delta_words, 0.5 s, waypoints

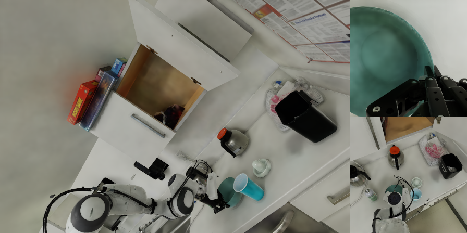R -350 574 806, 7 99 14, -43 16 -89, 5. Camera 632, -14 9 99, 57 82 0

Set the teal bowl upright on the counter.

R right 1 down 1 away 2 tipaway 0 open 21
